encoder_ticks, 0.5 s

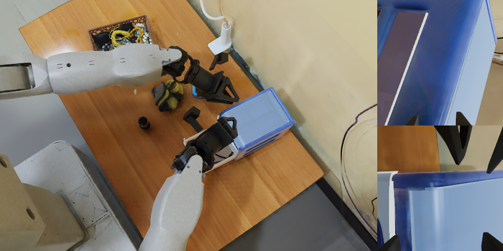R joints -12 -29 41 94 41 -29 24, 610 -84 171, 76 24 -60, 64 -12 76, 56. L joints 22 14 -33 -69 107 35 -19, 675 -28 167, 45 -74 -49, 26 -42 87, 25. Camera 376 -255 1089, 15 25 -96, 82 -58 -2
1917,1718,2512,3121,2520,1719,2321,56,2299,2212,1677,1266,3268,2445,1833,25

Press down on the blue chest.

1917,1718,2512,3121,2520,1719,2321,58,2310,2217,1647,1283,3268,2425,1852,26
